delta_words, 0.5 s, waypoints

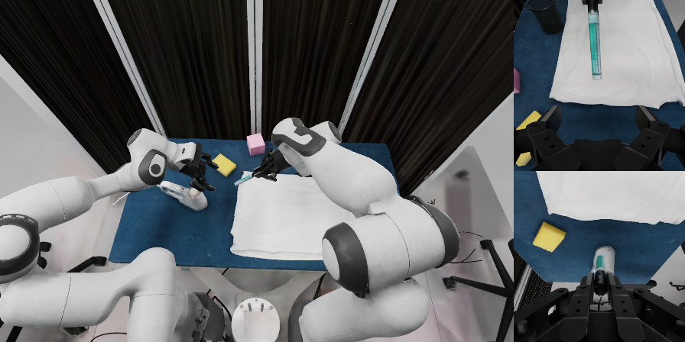R 2 911 553, -68 74 3, -2 2 -100, 15. L -165 957 555, 66 75 -1, -5 4 -100, 85. Camera 1147, -1 85 52, 100 1 0

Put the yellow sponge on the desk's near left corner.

R right 158 up 15 away 123 tipnear 8 ccw 2 tipright 26 close 15 L right 6 down 77 away 113 tipaway 9 cw 23 tipleft 27
